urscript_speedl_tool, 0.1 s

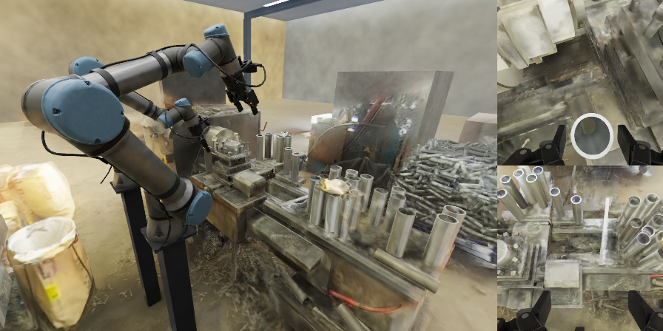R 0 144 946, 37 87 33, 65 1 -76, 88. L -251 426 1341, 39 91 15, 36 0 -93, 63. Camera 1496, 0 37 93, 100 0 0

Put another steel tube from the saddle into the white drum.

speedl(in_tool([0.000, 0.000, 0.000, 0.00, 0.00, 0.00]), a=5) # right
rq_move(0) # right
speedl(in_tool([0.002, 0.001, 0.008, 0.00, 0.00, 0.00]), a=5) # left
rq_move(70) # left
